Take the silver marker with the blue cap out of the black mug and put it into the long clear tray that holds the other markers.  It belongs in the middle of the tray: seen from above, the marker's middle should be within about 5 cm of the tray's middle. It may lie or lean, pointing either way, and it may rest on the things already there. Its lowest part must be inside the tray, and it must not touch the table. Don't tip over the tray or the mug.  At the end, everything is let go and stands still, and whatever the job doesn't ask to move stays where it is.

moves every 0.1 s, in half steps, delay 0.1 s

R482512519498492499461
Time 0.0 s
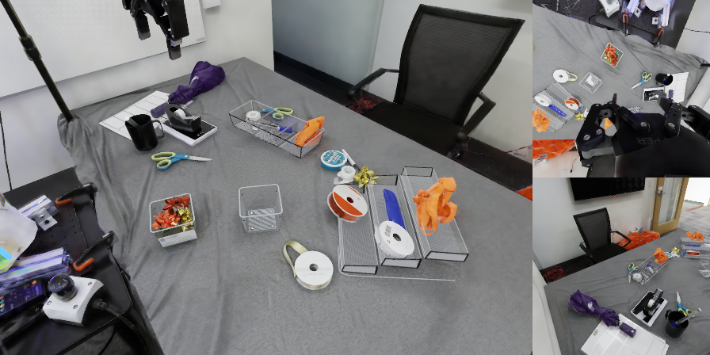C541 R448549399485598514428480566089e344470353

R465524536497484497461
R449534553495476496465
R440540560494472493475
R434538558493468491485
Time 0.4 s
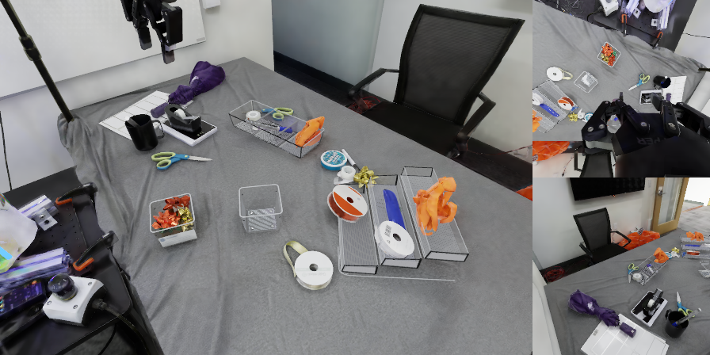C541 R444553405484598511424480562060e343470353

R434536554494468489495
R435536550495468490500
R436536548496468488500
R453524531497476490500
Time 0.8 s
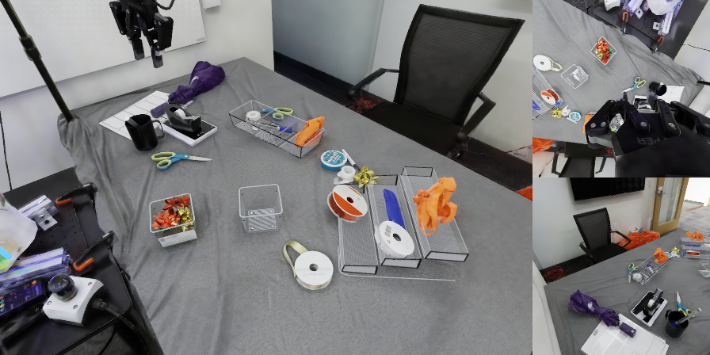C541 R434559416484599506415484550050e341470354

R453524531497476490500
R452526535497474490500
R444530545495470490500
R457524533497476490500
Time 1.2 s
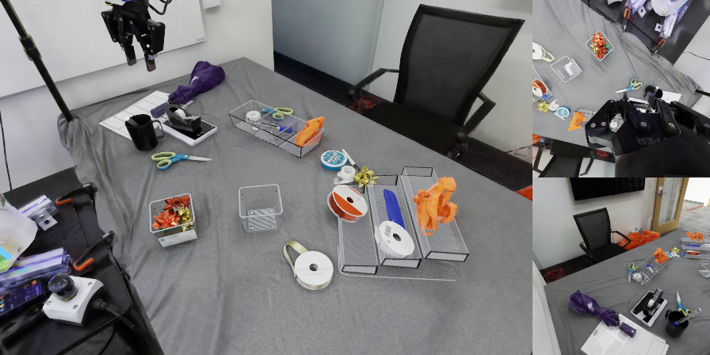C541 R426564423486599502410486541050e340470353

R454526536497474490500
R455526538497474490500
R448530544495470490500
R459522533497476492500
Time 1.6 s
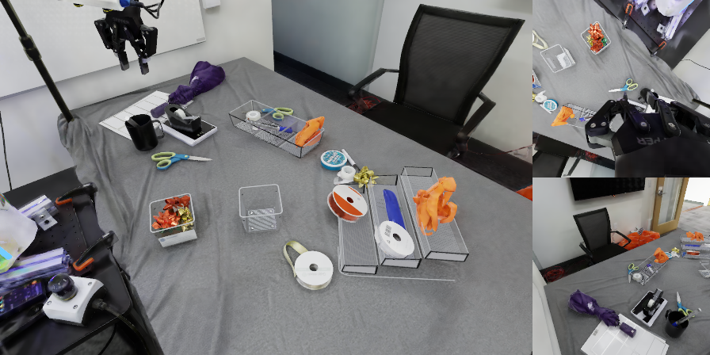C541 R419569430488599499405489530050e340470354

R460526536497474492500
R461530540497474492500
R455536549495470491500
R466530538495476491500
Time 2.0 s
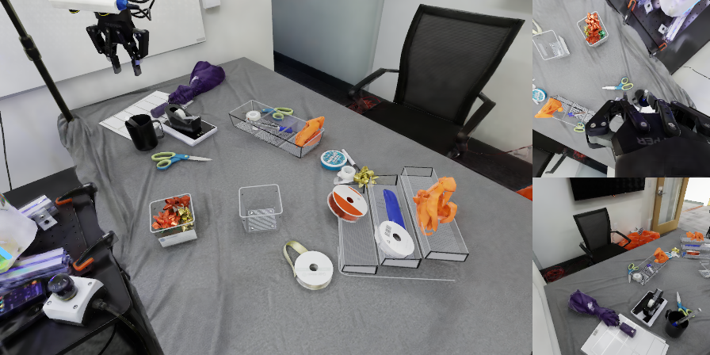C541 R411573437491599496402492519050e339470355

R464534542495476491500
R465536546495474491500
R457542554495472491500
R469534541496478494500
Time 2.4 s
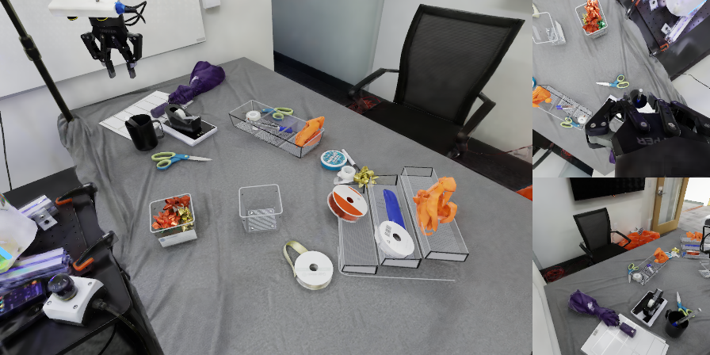C541 R403578444494600492400495507050e340470358

R468538543496478494500
R468542543494476493500
R461548549495474491500
R471538540496480494500
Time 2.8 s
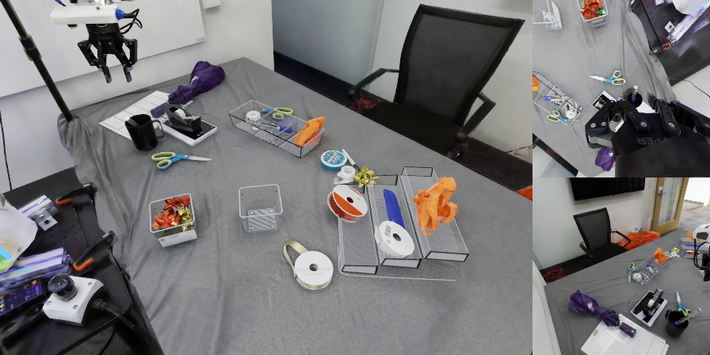C541 R397584451497599489400496495050e342470363

R475542535496482494500
R485542528498486495500
R487540527498486495500
R488538525498488495500
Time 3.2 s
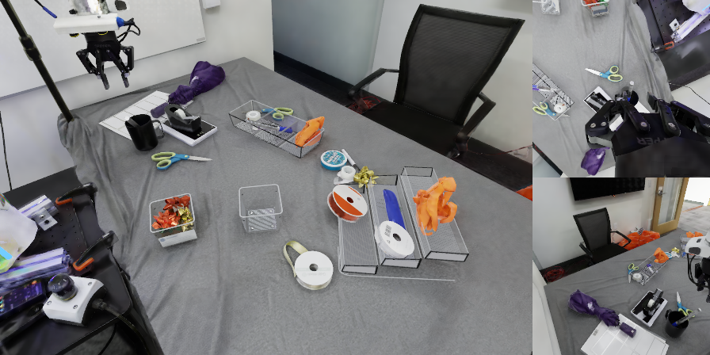C541 R391590456499599487401498486050e344470368

R493528519498492495500
R497524514500494496500
R501520509500496496500
R504520506
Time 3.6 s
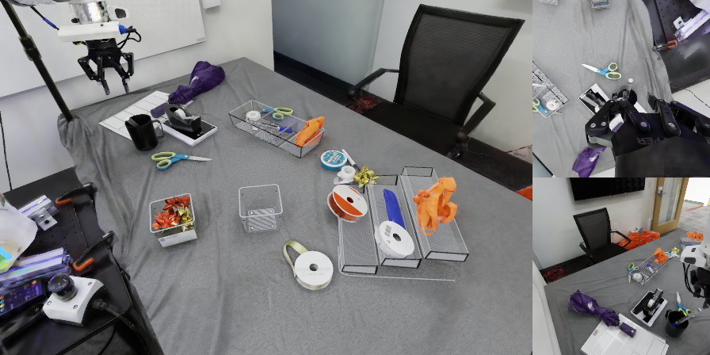C541 R389595458500599486402498482050e346470372

R502520505
R503520503
R501520503
R501518503
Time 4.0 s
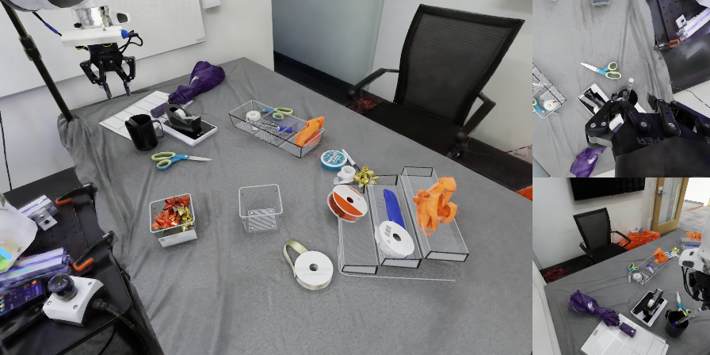C541 R389598459500599486402498481050e347471373

R501512503
R503508503
R503504503
R503502503
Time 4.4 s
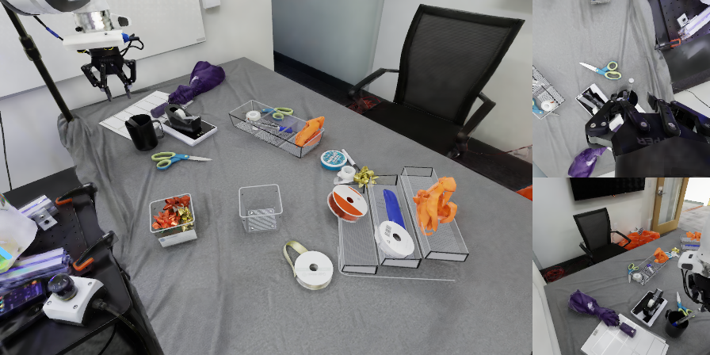C541 R389600459500599486402497480050e348471374

R503500503
R503500503
hold
hold
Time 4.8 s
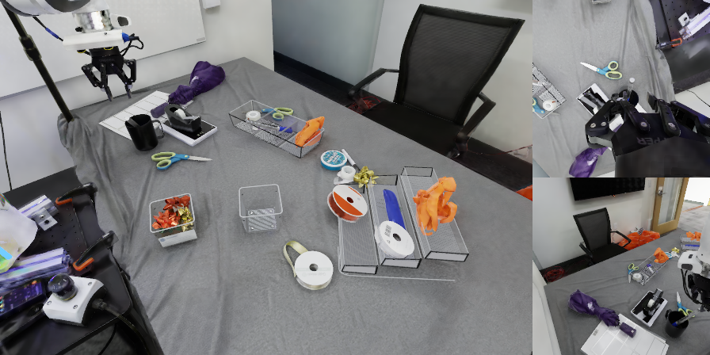C541 R389600459501599486402499481050e348471375

hold
hold
hold
hold
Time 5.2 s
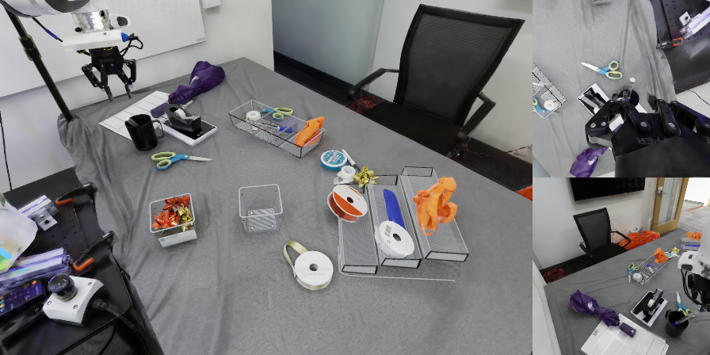C541 R389600459502599486402500481050e348471375

R502526494
R504552491
R504550491
R506556490500498500500
R510552491
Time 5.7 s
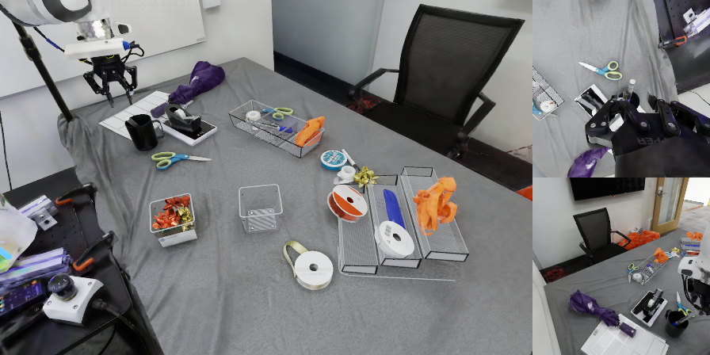C541 R389606458503599487402500480050e349472377

R512548492
R512544492
R511532494
R511526494
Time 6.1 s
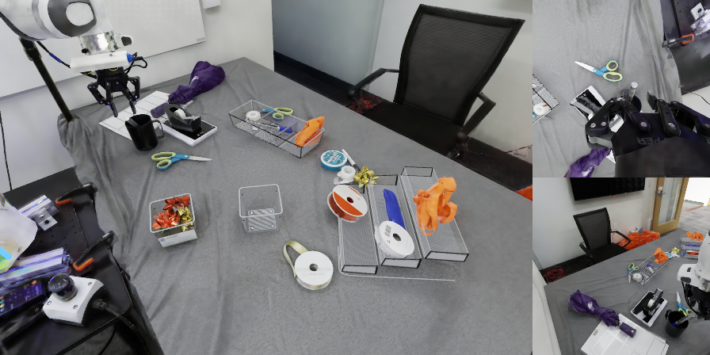C541 R389613457503599487402500479050e351473380

R511520494
R513520494
R511520494
R511520494
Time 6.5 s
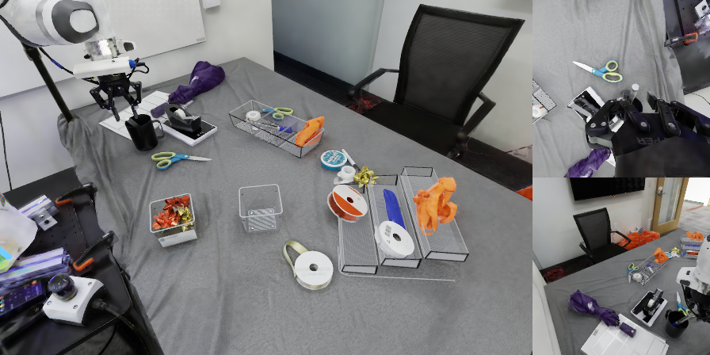C541 R389616457503599487402500479050e353473382

R511522494
R511516494
R510510495
R510504495
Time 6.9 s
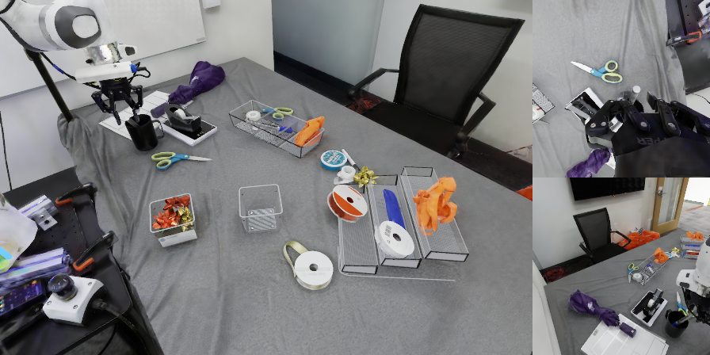C541 R389619456503599487402500479050e354474384

R512502496
R512500496
R510500497
R507500498
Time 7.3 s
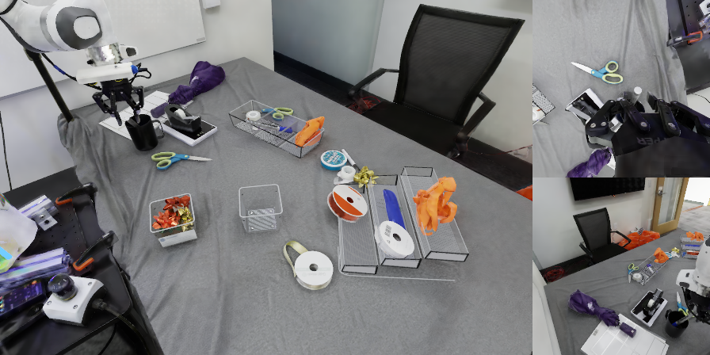C541 R390619456503599487402500480050e354474384

hold
hold
hold
hold
R499500502500498500460
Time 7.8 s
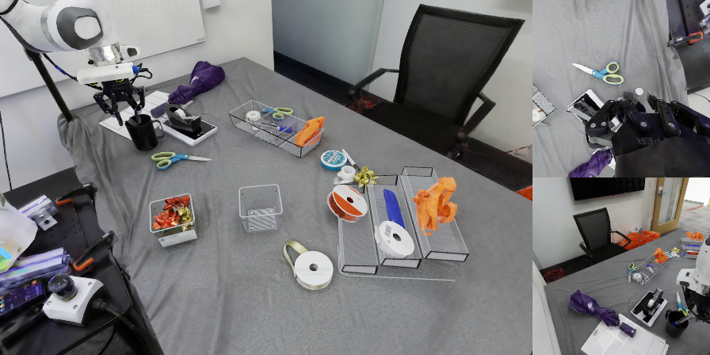C541 R390619456503599487402500480050e354474384

R499500502500498500460
R499500502500500500460
R499500502500500500464
R499500502500500500474
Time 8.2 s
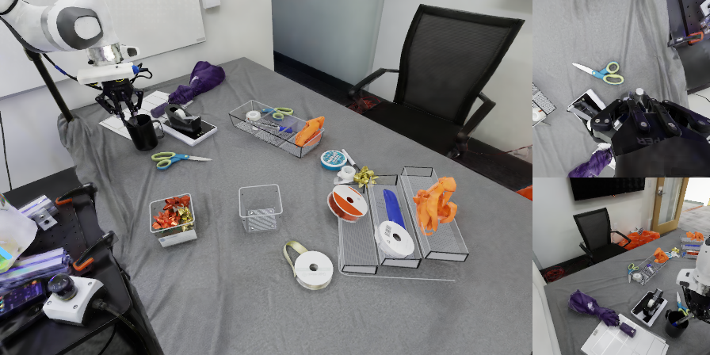C541 R391619456503599487402500480021e354474384

R499500502502500501484
R499500502500500500486
R499500502500500500486
R499500502500500500486
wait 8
R499482497
R500462496
R502432490
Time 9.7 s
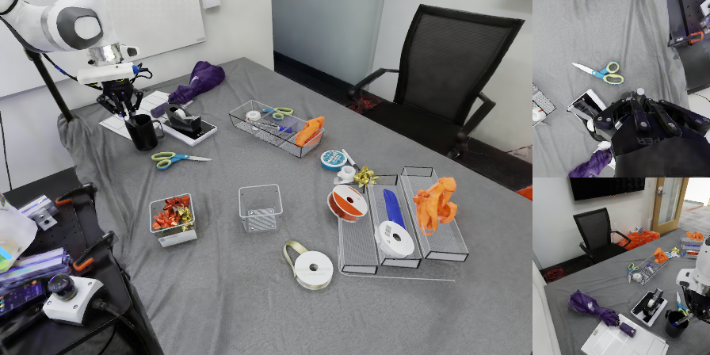C541 R391619456503599487402500480015e354474383

R500404483
R502370473
R499350465
R531360465506494502490
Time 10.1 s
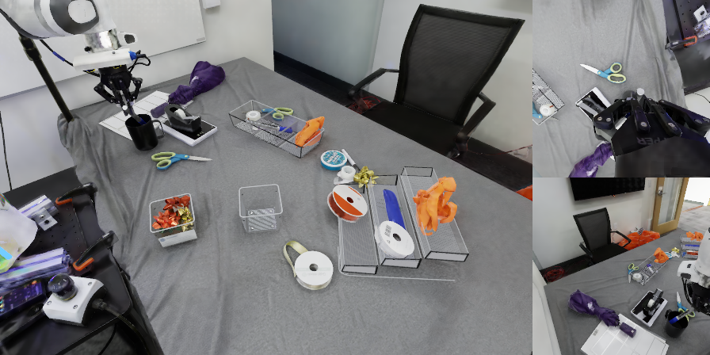C541 R392608456505599487402502480014e351472378

R564380467509490504490
R584428473511488504490
R590470479511488504490
R586498489509488504490
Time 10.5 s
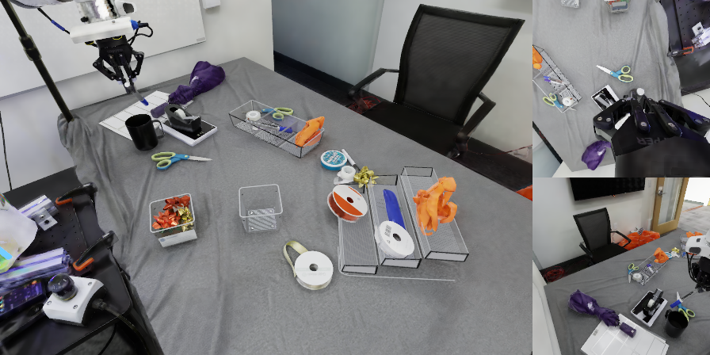C541 R403592454507599492403505476014e346470368

R555508496507492505490
R558514506507490503490
R567516511509490504490
R581516512512488503490
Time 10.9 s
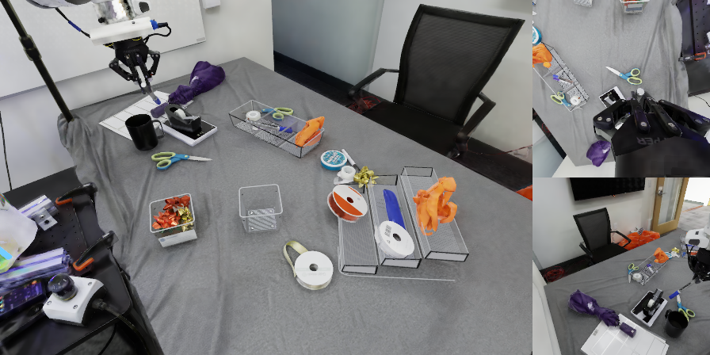C541 R414592453508600496404506472014e349470369

R564512508509492504490
R568512507509492504490
R571512511510490502490
R583514513512488503490
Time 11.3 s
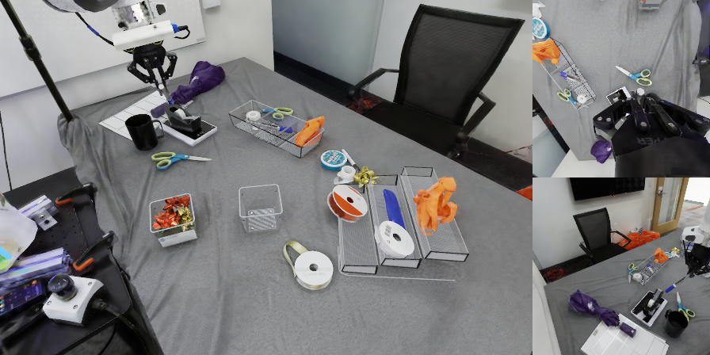C541 R425594454509600500406508468014e353471373

R565512508509490504490
R570514508510490502490
R575514512510490502490
R585514514513488501490
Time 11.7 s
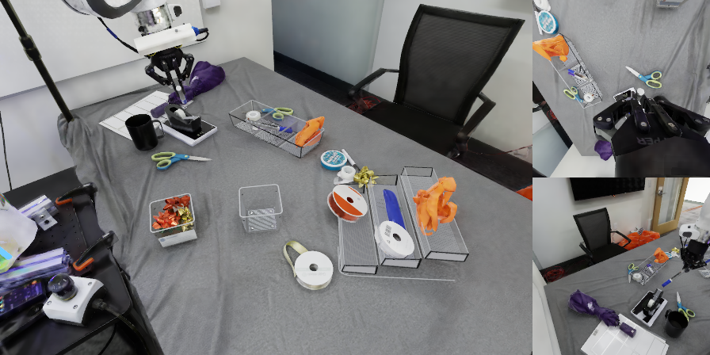C541 R436596455509599505407511464014e358473377

R567510511510492502490
R571512511510490502490
R577512513512490503490
R588512515513488501490
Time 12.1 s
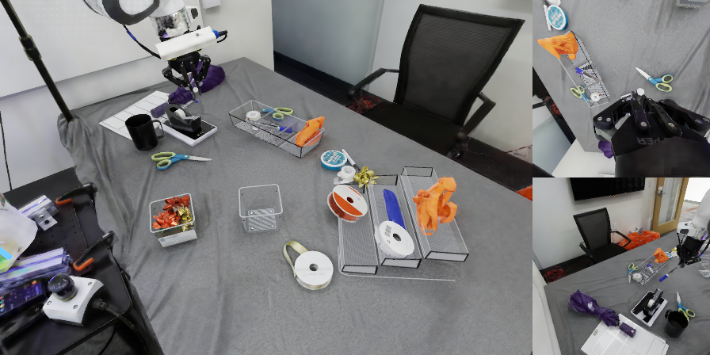C541 R447598456510599510409513460014e364475381

R569510510511492500490
R573512511511490500490
R577514513513490501490
R588514515513488501490
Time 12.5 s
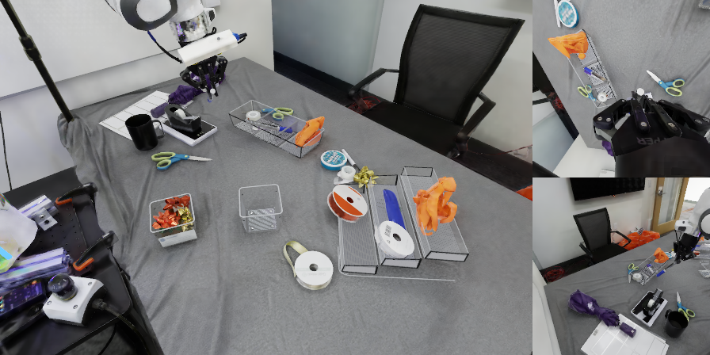C541 R458600457510598515411515457014e370478385

R570510513511490500490
R573514516511490500490
R576516521513490501490
R586516523514488501490
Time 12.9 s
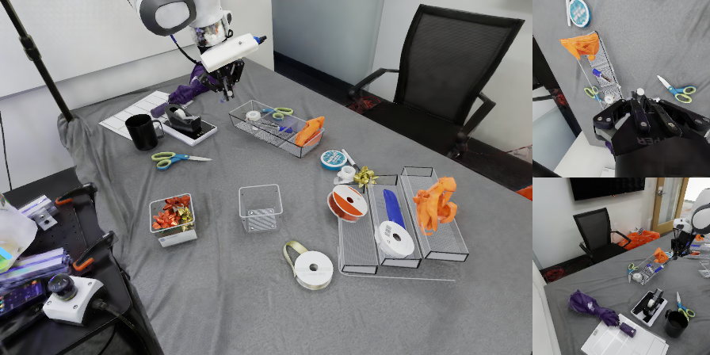C541 R469602457510598519414518453014e376482388

R568512518513490501490
R571518517513490501490
R574520520512490503490
R584522522514490501490
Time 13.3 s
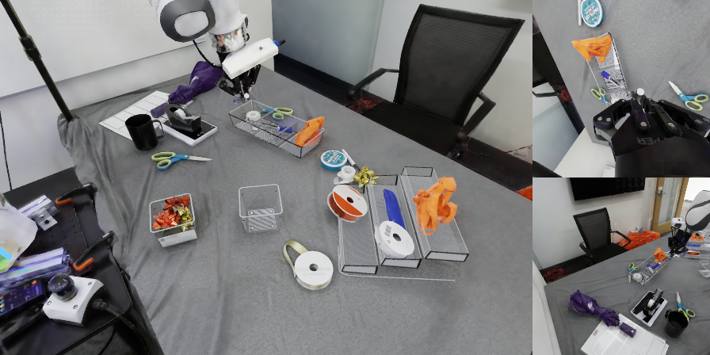C541 R481605458511597523416521450014e384488390

R564516519512492503490
R565522519511490504490
R569524521511490504490
R577526524514490503490
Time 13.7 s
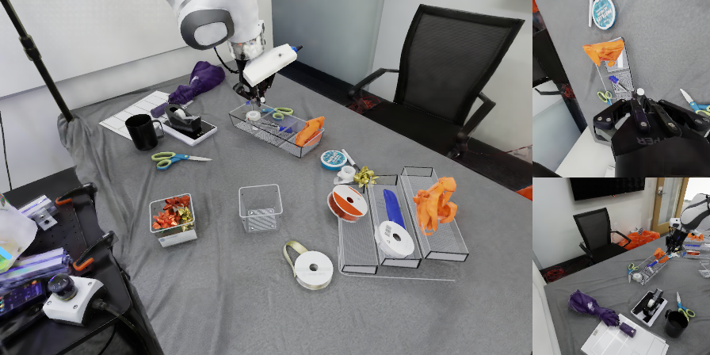C541 R491609459511596527418524448014e391494391

R560520522511492504490
R557522520511492504490
R550520520511492504490
R548516521511492504490
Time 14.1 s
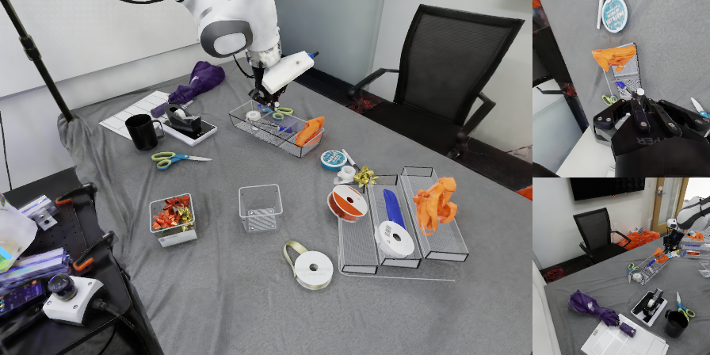C541 R501614460511595530419526447014e398501392

R544514519511492504490
R532508517509494504490
R526504517509494504490
R519502516509494506490
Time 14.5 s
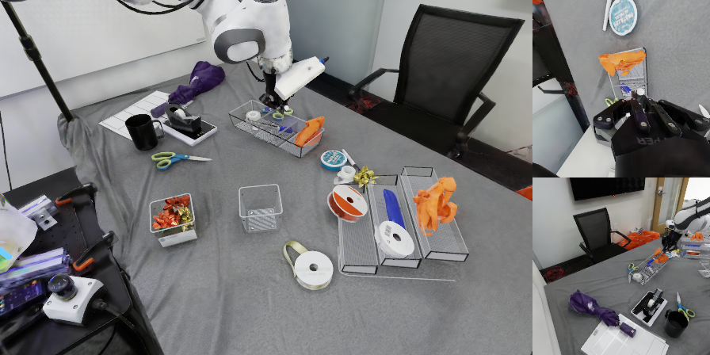C541 R507617461511594531421527446014e403507393

R518500515509494506490
R516500515509496506490
R516500513509496504490
R515500512509496504490
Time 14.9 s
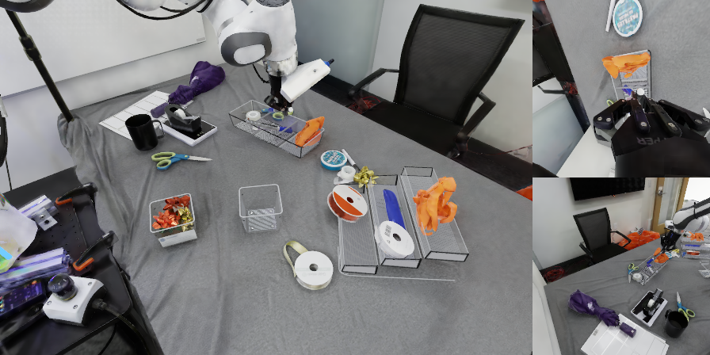C541 R510619461511594532421528445014e405511393

R512498513509496506490
R508496512507496505490
R504492512507496505490
R500490511507496505490
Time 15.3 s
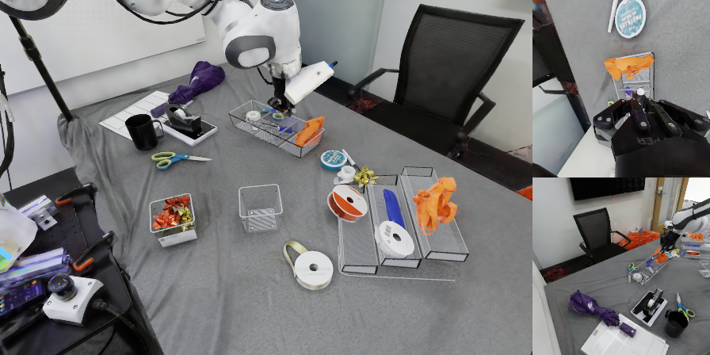C541 R513620462511594533421528445014e407513393

R496490509507496505490
R496490509507496505490
R497490507505496504490
R499494504
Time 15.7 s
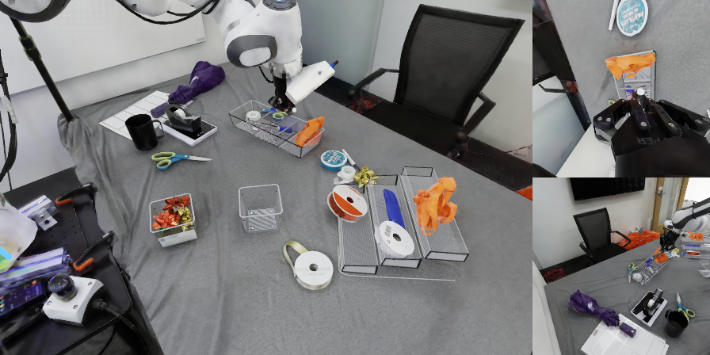C541 R513619463509593534421528445014e407514393

hold
hold
hold
hold
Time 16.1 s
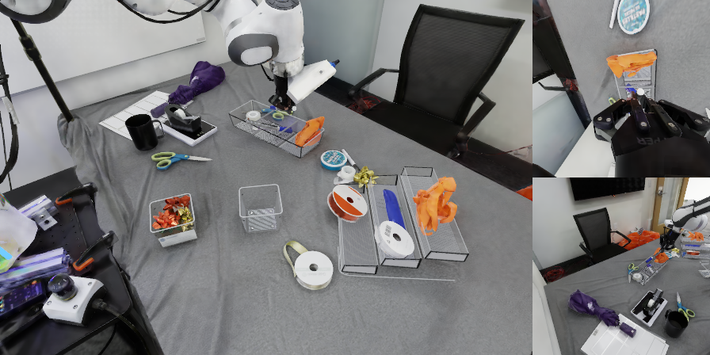C541 R512619463508593536422528444014e407514393

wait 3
R504522501
R509544504
R512564507
R513572511
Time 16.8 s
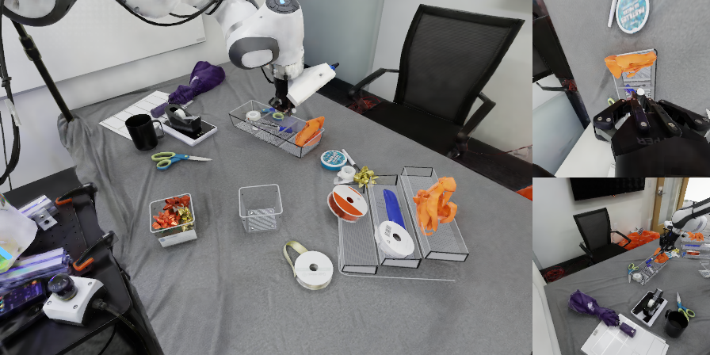C541 R512622463507593535422527444014e408516393

R515558512
R514548514
R513536516
R511530517502502494490
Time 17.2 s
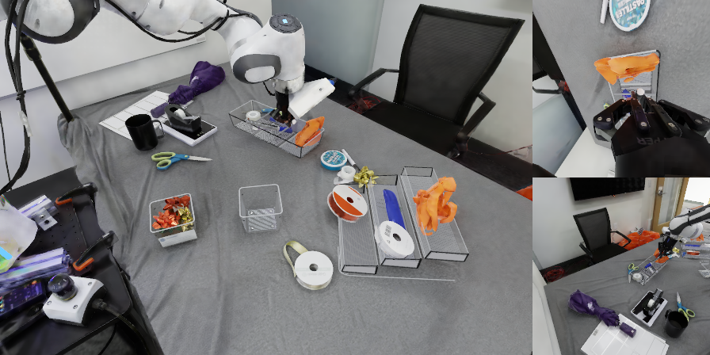C541 R512631464506594535422526444014e410522394

R509526516502502494490
R508520514
R506518511
R506516511
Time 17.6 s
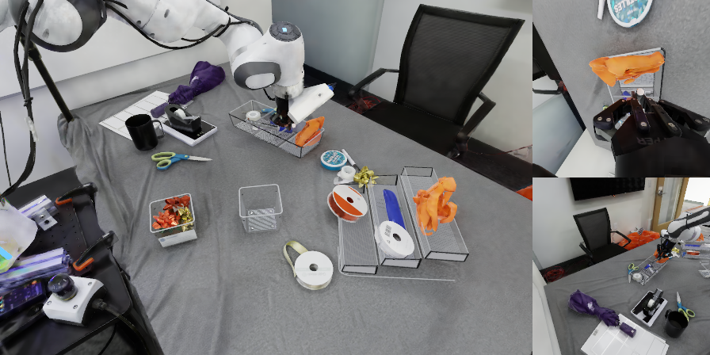C541 R512635465506593536421526444014e411525395

R505518510
R504518512
R505516509
R504514506
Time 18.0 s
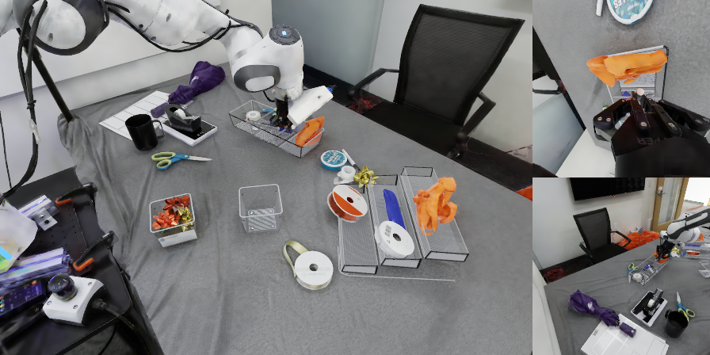C541 R512637467506593536421527444014e412526395

R505512504
R506510502
R506510502
R506510502
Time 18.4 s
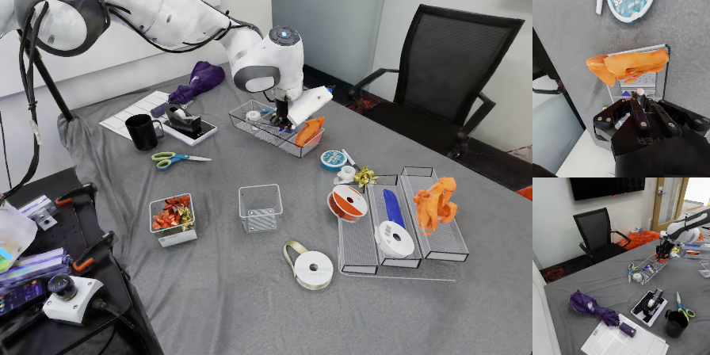C541 R512637467506593536421527444014e412527396

R504510501
R503508499
R501506496
R500502494
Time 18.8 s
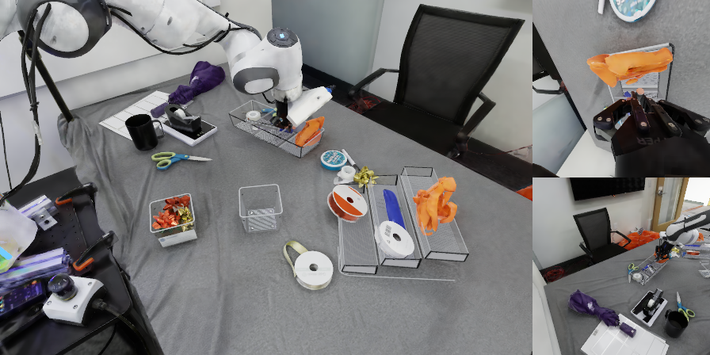C541 R513638468508593537422529445014e412527396

R498502493
R498502493
R498502495
R498502495
R497502497
R497500497
R497500497
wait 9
R496500499499500502524
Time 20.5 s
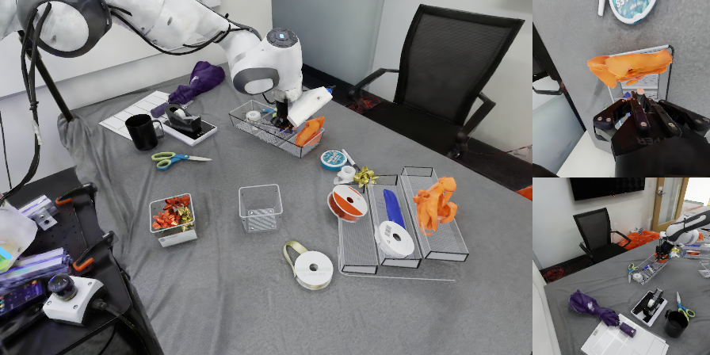C541 R513638467509593536422529445014e412527396

R496500499499500502524
R498500499499500502523
R502492507501500498514
R505488510
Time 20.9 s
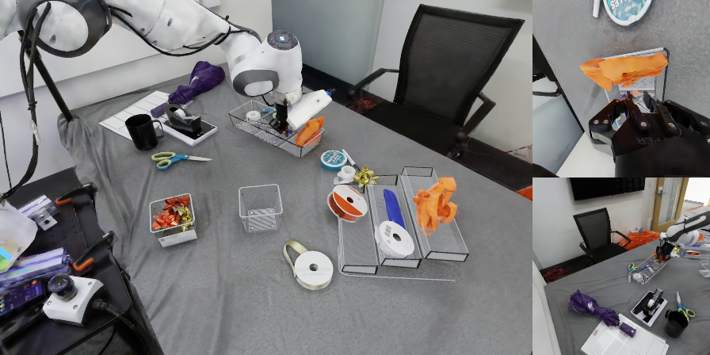C541 R512640466507593535421527444036e412527396

R505488510
R505488509
R506488507
R507492505
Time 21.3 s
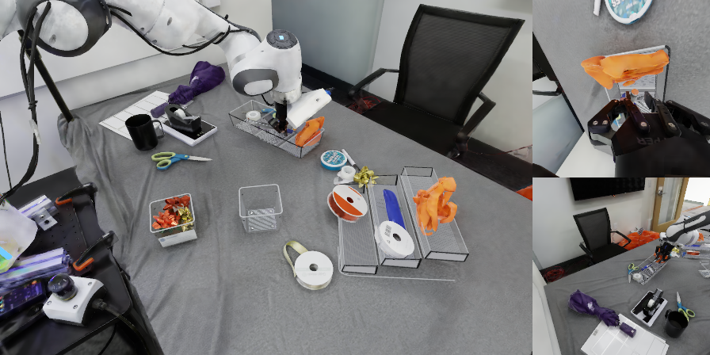C541 R512639467508593535422527444038e411527396

R505494504
hold
hold
hold
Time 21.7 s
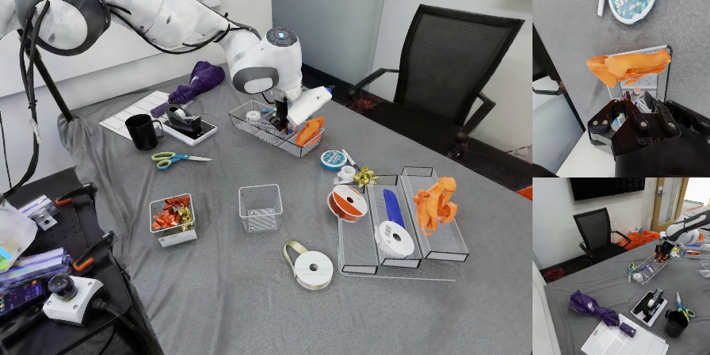C541 R513638467508593535422528444038e411527396

hold
R499490497
R498478493
R497458490
R495440485
R490416477
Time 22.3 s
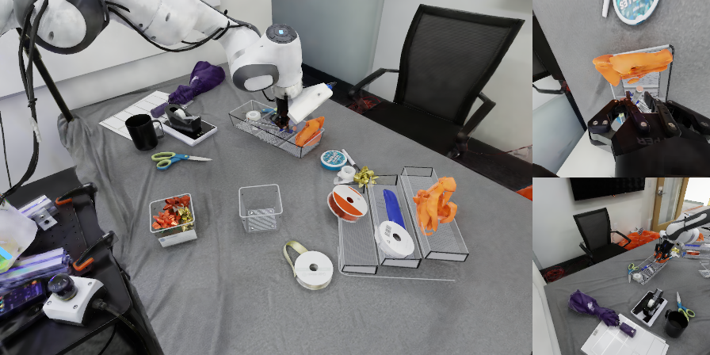C541 R514635468510593536422530445038e411525396

R482400469
R473384464497500507500
R469374458497500507500
R470410462494500509500
